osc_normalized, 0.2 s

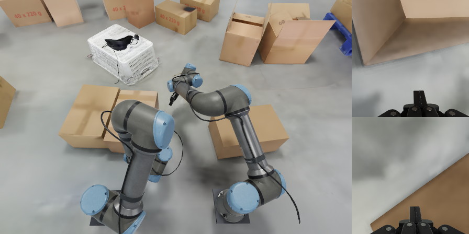R 702 0 145, -42 44 -79, -76 31 57, 0. L 381 71 119, 56 17 -81, 80 -35 48, 0. Camera -153 -23 1222, 56 -1 -83, -1 -100 0

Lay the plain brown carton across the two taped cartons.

[-0.007, -0.072, 0.038, -0.014, 0.016, -0.058, 1.00, 0.010, -0.033, 0.009, 0.014, -0.006, -0.064, 1.00]
